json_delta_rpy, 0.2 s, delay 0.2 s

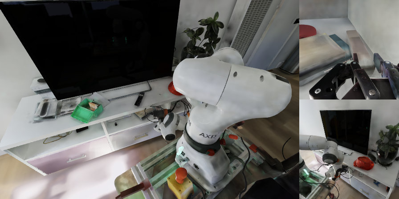R 473 -177 45, 87 -40 -31, -41 -91 3, 36. Camera -129 297 898, 62 -38 -68, -52 -85 0

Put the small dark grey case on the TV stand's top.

{"arm": {"position": {"x": 0.2, "y": -0.3, "z": -0.2}, "rotation": {"roll": 0.1, "pitch": -0.2, "yaw": 0.1}, "grip": 0.57}}
